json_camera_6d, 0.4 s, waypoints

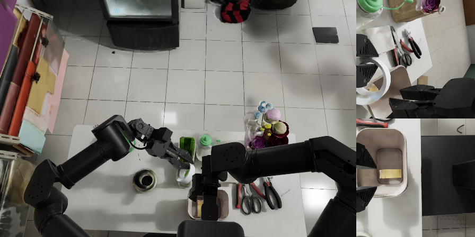R 82 287 1038, -1 52 86, -100 -5 2, 31. L 39 170 1067, 75 53 40, -42 85 -33, 12. Camera 1262, -2 -41 -91
{"right": {"position": [0.082, 0.287, 1.038], "rotation": [-0.056, 0.854, -0.518, -0.998, -0.054, 0.019], "gripper": 0.031}, "left": {"position": [0.039, 0.170, 1.067], "rotation": [0.518, -0.080, -0.852, -0.418, 0.845, -0.333], "gripper": 0.012}}

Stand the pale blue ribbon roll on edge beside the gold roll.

{"right": {"position": [0.071, 0.248, 1.001], "rotation": [-0.391, 0.848, -0.356, -0.876, -0.462, -0.136], "gripper": 0.046}, "left": {"position": [0.039, 0.170, 1.068], "rotation": [0.520, -0.085, -0.850, -0.411, 0.847, -0.336], "gripper": 0.000}}
